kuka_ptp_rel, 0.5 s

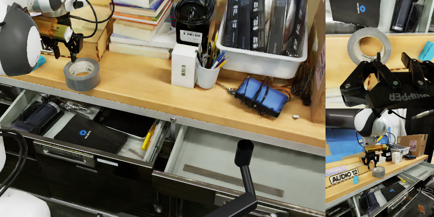R joints 4 11 12 -107 -4 120 18, 590 157 422, -1 0 -100, 0 100 0, 50. Camera -283 -451 1204, 67 22 -70, 31 -95 0

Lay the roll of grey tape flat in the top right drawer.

PTP_REL {A1 -0.35, A2 1.58, A3 -0.01, A4 -3.12, A5 -0.59, A6 4.63, A7 0.17}
